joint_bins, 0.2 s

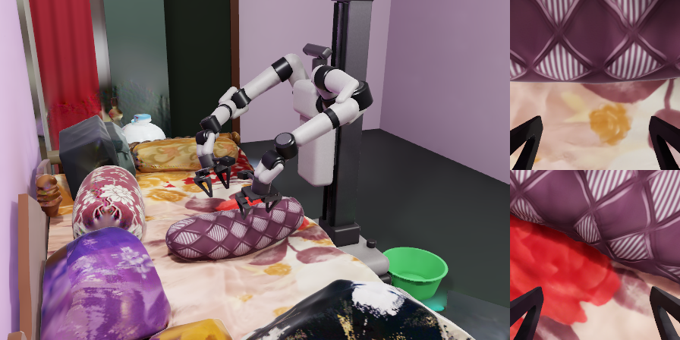R joints -58 0 -61 -71 -6 19 -78, 452 158 164, -24 33 -91, 83 56 -2, 89. L joints -57 82 -65 -93 18 5 -61, 398 389 167, 6 -26 -96, -98 -22 0, 89. Camera 897 1687 819, -33 -88 -34, -93 36 0

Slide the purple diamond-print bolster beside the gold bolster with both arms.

133 130 125 124 129 136 137 252 134 126 128 131 129 123 133 253
